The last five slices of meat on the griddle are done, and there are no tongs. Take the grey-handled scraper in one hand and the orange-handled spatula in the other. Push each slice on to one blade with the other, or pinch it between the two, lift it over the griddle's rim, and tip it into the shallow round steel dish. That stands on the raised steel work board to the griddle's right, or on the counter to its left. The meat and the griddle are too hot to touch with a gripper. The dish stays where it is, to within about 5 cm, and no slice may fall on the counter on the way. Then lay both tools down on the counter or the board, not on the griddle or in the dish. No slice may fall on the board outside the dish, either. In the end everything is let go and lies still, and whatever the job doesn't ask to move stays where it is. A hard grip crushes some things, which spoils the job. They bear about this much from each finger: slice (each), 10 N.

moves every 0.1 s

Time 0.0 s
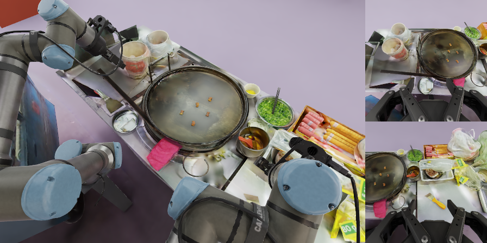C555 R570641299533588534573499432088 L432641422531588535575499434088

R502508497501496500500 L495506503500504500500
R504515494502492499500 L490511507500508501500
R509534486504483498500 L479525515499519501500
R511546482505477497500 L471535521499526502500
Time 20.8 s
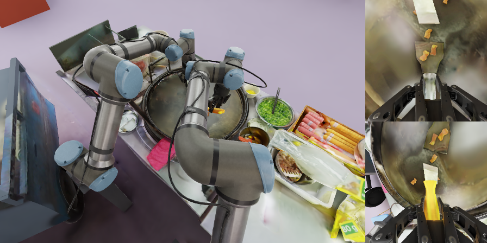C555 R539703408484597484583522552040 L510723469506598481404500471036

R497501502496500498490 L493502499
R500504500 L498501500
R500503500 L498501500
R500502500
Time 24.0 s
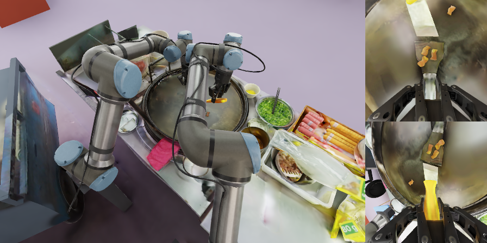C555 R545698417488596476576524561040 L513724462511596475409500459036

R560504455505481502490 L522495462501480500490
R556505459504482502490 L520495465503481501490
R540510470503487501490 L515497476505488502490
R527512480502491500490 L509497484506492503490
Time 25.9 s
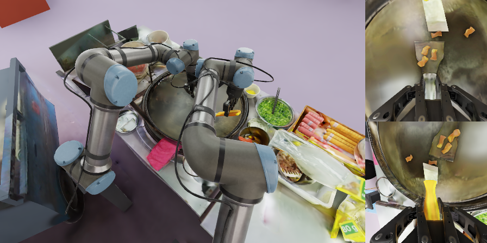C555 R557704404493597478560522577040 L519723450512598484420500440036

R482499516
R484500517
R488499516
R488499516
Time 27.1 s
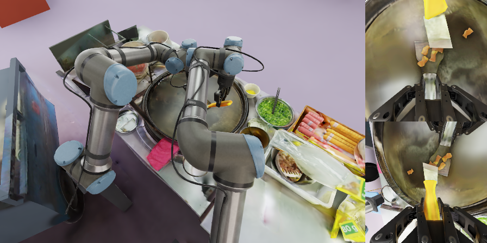C555 R548699414494597475561523576040 L519723449513597482420500440036

R506493486498493499490 L483497489498494498490
R506492481499488499490 L471498479498489498490
R504498476501479501490 L451498463498481498490
R500502477502475502490 L442498455499477499490
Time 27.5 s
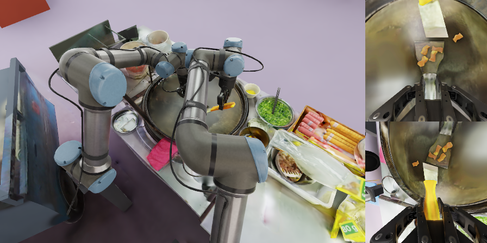C555 R550698407499596474547524585040 L507723440518597482430500429036

R495507479503474503490 L439498451501476500490
R495509482502478502490 L445498454502477501490
R496512489502485501490 L461500467503484503490
R497514495501492501490 L475501478503489505490
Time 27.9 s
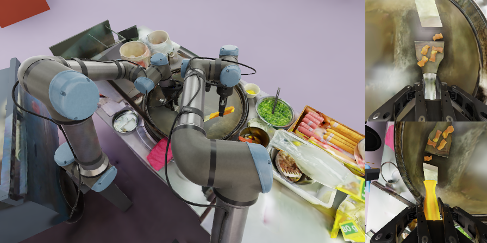C555 R549701401502597476524523594040 L489722425520597489450500413036

R498513499 L492502493503496505490
R499510500 L497503496502498503490
R500505501
R500502501
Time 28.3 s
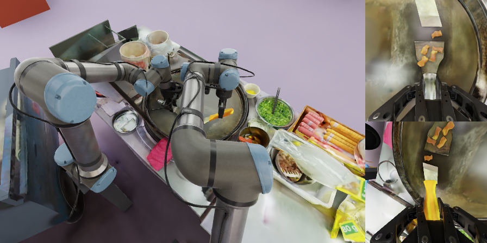C555 R548704401502597477523522595040 L487723424516598492453501412036

hold
R500502500
R500502500
R500502500
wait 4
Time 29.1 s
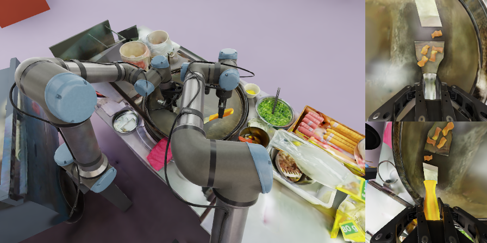C555 R548704401502597477522522595040 L487723424516598492453501412036

hold
R491501500
R481501499
R475500502 L500501499
R477497505
R481496509
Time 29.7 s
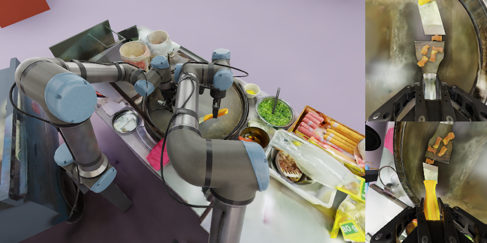C555 R541705402502597477522522595040 L487723424516598492453501412036

R482496509
R483496510
R483496509
R488497507
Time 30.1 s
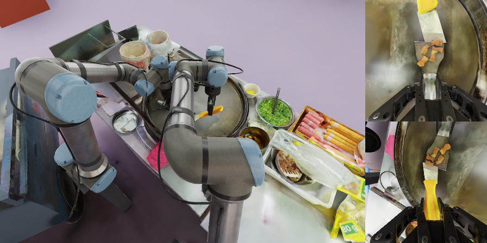C555 R535703405502597477522522595040 L487723424516598492453501412036

R492498504
R496494503499500498490 L500500500499500499490
R495490503499500496490 L500499501498500497490
R500489500498500496490 L499498501498500497490
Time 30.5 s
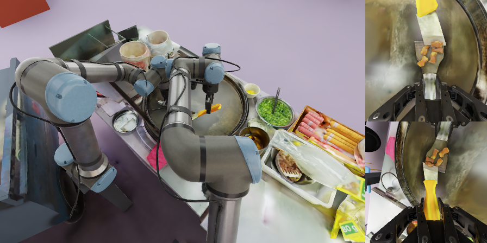C555 R533701406505597476523523595040 L487723424518598490453500412036

R504491497499500497490 L499498501498500497490
R514486492499500498490 L499495500499500497490
R522483488499500497490 L500493501498500496490
R529480483 L499489501498500496490
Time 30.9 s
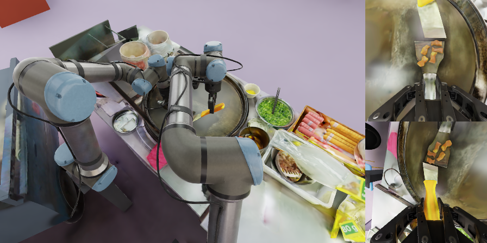C555 R538697403508596474524524594040 L487722423522597488452500412036

R531481482 L500488501498500496490
R526485485 L500488501
R519489489 L500491501
R509494495 L500495502
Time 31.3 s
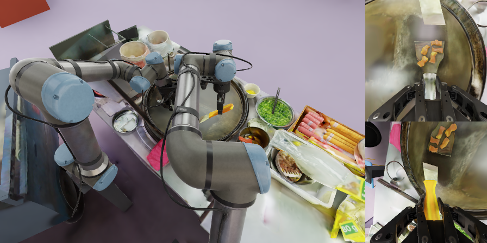C555 R547693398508596474524524594040 L487719423525596486452500412036

R504496497 L500497502
R501497499 L500498502
R501497499 L500498501
R501497499 L500498501
R501497500
R500498500
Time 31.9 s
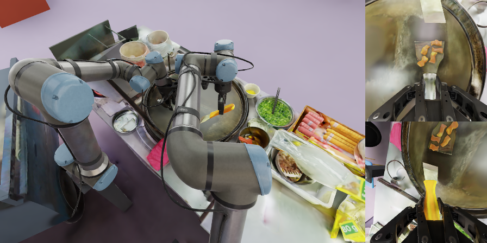C555 R547693398508596474524524594040 L487719424525596487452500412036

hold
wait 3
R502500493500501500490 L499498501
R504501486500503501490 L498495501
R509502469502507503490 L497490501499500499490
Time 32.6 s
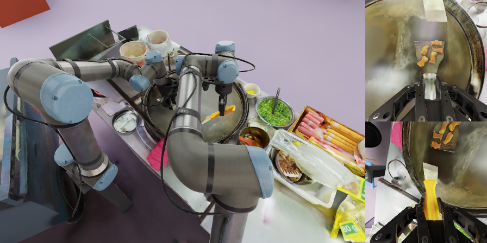C555 R548693395507596474526524594040 L487717424525596487453500412036

R512503458504510504490 L495487500
R516504441507516506490 L490484501
R518504434509520507490 L485482501500501499490
R520506428513525509490 L475481502499501498490
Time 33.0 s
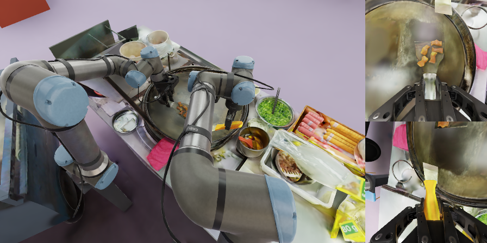C555 R554694374496598482543518589040 L483712424526596486452500412036

R520507429515528509490 L469481502499501497490
R521508429516530510490 L459485503
R521508429516531510490 L455487504499501498490
R521508430516530509490 L446492505499502499490
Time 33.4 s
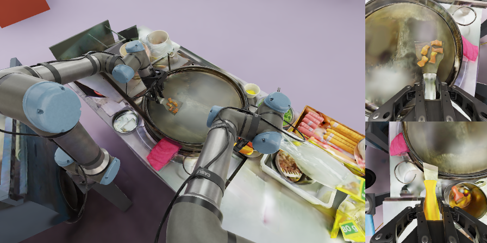C555 R562697348482598506571509570040 L468706426528595485451500413036

R520509430515529508490 L441494506499502499490
R520511431513525507490 L437498506499502499490
R521514431512521505490 L436499506
R521516432510517503490 L435501505499502499490
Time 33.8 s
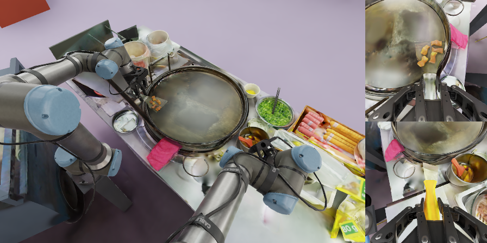C555 R569701323479594528588505546040 L446705428529594483449500414036

R521517432509515501490 L435502505
R520518433508514500490 L435503506499503499490
R520518432508513500490 L435504506
R520519434508513500490 L437506506
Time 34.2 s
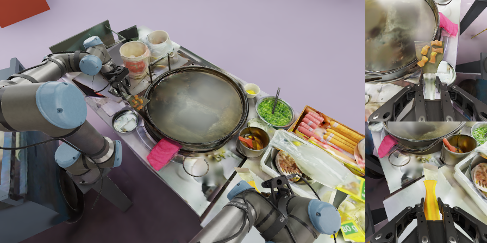C555 R576708299485590541595502531040 L422705430530594481447500415036

R520519435508512501490 L439508505500502500490
R516524446507511500490 L445512504
R513528456505509500490 L450515504501502501490
R508535473503505500490 L458520503
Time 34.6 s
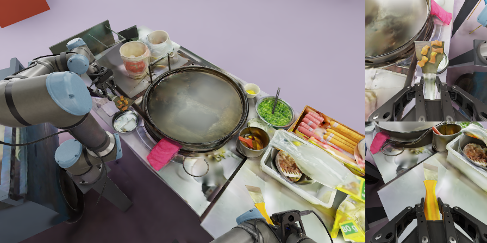C555 R582716280491586550598500518040 L403709432529594482446501416036

R505537483502503501490 L464522503501501502490
R501536494 L472525502
R500533498 L478527501501501502490
R500524500 L486527500501500502490
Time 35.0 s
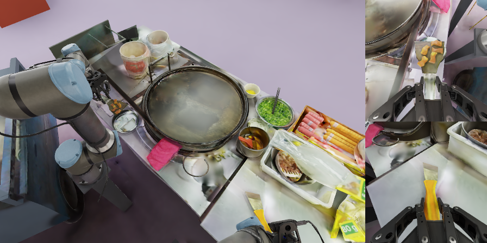C555 R583728277492586551599500516040 L393718433527595483445501417036

R500518500 L490526500501500503490
R499510500 L494521500
R499507500 L494519500501500501490
R499503500 L496513499
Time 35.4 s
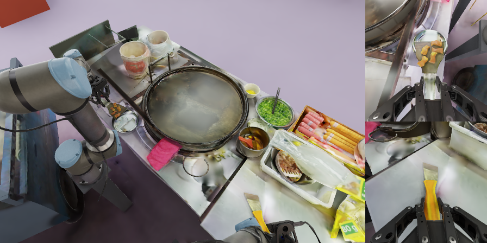C555 R583732277492586551599500516040 L390725434524596485445500417036

L497511499
L500505499
L500504499
hold
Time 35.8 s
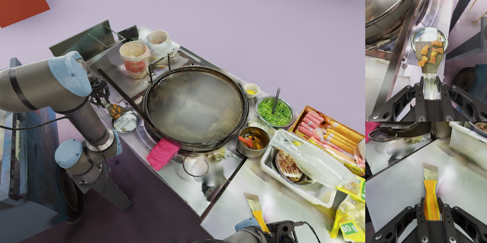C555 R583732277491586551599500516040 L389726433524596485445501417036

hold
hold
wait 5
R500500500500500500515 L501500500502500503490
R500500500500500500515 L501501500503500505490
